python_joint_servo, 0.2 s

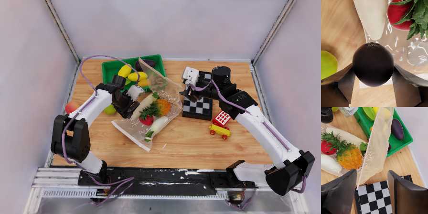R joints 31 72 72 -24 -26 -36, 305 -62 315, 49 79 -36, 85 -34 41, 46. L joints -15 90 66 -47 13 32, 300 201 101, 24 -30 -92, -76 -66 2, 54. Camera -173 29 959, 51 0 -86, 1 -100 1
right.servo_j([0.540, 1.250, 1.253, -0.414, -0.452, -0.637])
right.gripper.move(0.046)
left.servo_j([-0.261, 1.571, 1.145, -0.816, 0.224, 0.555])
left.gripper.move(0.054)

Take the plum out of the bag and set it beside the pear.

right.gripper.move(0.045)
left.servo_j([-0.145, 1.650, 1.252, -0.788, 0.317, 0.688])
left.gripper.move(0.030)
